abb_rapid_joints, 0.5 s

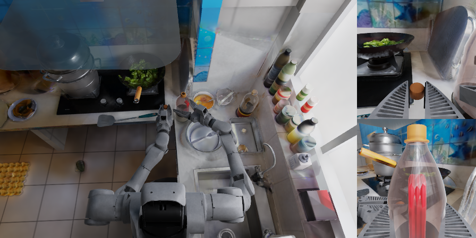R joints -39 -28 -15 -82 22 -6 40, 658 -71 136, 64 74 -20, 76 -65 0, 105. L joints 48 2 30 -98 -13 26 32, 669 25 93, 94 -3 -33, -4 -100 0, 31. Camera -92 -32 1322, 48 -2 -88, -1 -100 2
T_ROB_R: MoveAbsJ [-39.1,-28.5,-14.9,-82.3,22.5,-5.6,40.5], vmax, fine, tool0;
T_ROB_R: g_MoveTo 105.1;
T_ROB_L: MoveAbsJ [47.9,2.4,30.1,-98.2,-13.0,25.6,31.8], vmax, fine, tool0;
T_ROB_L: g_MoveTo 30.7;

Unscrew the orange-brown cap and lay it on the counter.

T_ROB_R: g_MoveTo 64.9;
T_ROB_L: MoveAbsJ [47.4,0.3,30.3,-80.8,-11.1,10.2,28.6], vmax, fine, tool0;
T_ROB_L: g_MoveTo 0.0;
